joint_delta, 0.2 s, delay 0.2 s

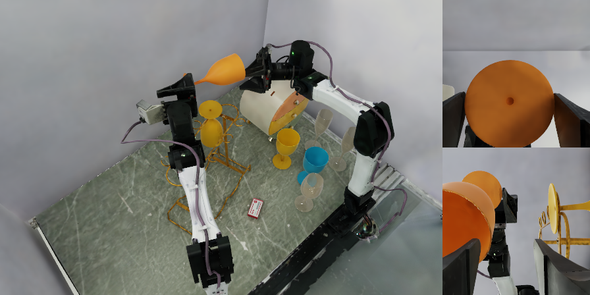R joints -5 102 90 11 -57 92, 480 -192 399, 64 77 0, -4 3 -100, 46. L joints -28 114 119 -6 2 -90, 521 -6 455, 87 -49 -1, 1 -1 100, 75. Camera -65 369 1153, 43 -37 -82, -65 -76 0

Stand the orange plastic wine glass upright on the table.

R521515536493538502501 L499504502496497501484
